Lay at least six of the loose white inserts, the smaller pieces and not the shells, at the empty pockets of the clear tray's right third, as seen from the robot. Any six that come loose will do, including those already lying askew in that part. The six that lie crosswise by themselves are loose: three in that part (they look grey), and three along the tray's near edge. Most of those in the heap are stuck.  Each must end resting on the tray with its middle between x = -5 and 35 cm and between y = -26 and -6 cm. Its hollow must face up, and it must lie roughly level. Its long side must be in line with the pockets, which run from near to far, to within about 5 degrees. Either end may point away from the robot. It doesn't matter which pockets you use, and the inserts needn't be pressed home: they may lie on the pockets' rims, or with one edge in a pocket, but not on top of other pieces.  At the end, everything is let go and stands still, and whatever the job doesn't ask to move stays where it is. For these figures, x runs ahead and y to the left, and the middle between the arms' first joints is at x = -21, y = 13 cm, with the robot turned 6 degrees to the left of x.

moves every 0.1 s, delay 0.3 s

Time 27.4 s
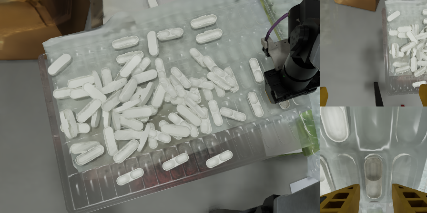C572 R570670313515599498594486532031 L429604275486591538596502529093

R469471484497475503500
R459472480497472504500
R466479480497479503500
R466487474494481503500
R465491470493482503500
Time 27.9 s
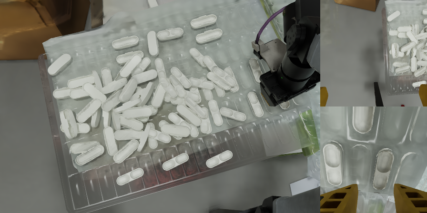C572 R564666312515599499586487549035 L429604275486591538596502529093

R463491470494482503500
R461490470495482503500
R461490470496483503500
R459492468496483502500
R471493474496488502500
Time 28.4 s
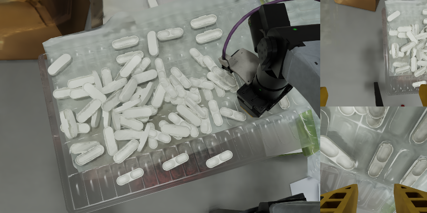C572 R550663305513599499570491571035 L429604275486591538596502529093

R472493474496490502500
R470494473496490502500
R463495469496487502500
R470494472496490502500
R472495473496492502500
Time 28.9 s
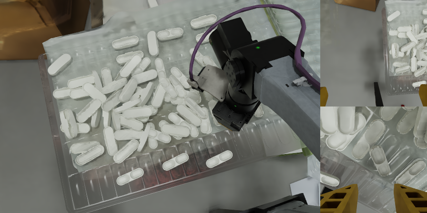C572 R536662298511599500553494584035 L429604275486591538596502529093

R471496472497491501500
R465498469497489501500
R471498473496491501500
R473500475496492501500
R470502475496491501500
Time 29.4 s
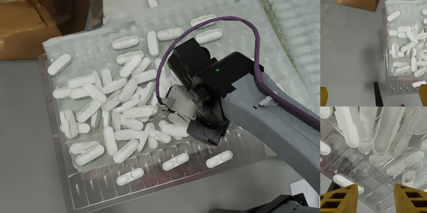C572 R521662289509600501536496593035 L429604275486591538596502529093

R464504474496488501500
R469503480497491502500
R467502484499491503500
R461501486500489504500
R454502483500486505500
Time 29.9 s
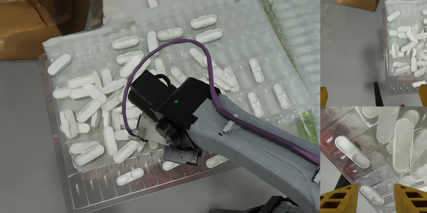C572 R510664279510600498517500599035 L429604275486591538596502529093

R451503483500484506500
R452504482499483506500
R458502486499485506500
R462504487499484506500
R466506489500484505500
